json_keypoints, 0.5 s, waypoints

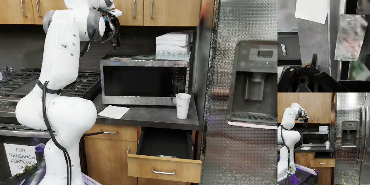R 635 289 388, 17 -15 -98, 88 48 8, 84. Camera -383 -598 608, 76 55 -35, 59 -81 0
{"arm": {"points": [615.3, 306.8, 504.9, 589.9, 264.6, 383.8, 680.7, 314.1, 391.9]}}

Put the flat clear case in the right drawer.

{"arm": {"points": [643.5, 317.6, 500.3, 625.1, 272.7, 379.1, 715.4, 320.3, 391.3]}}
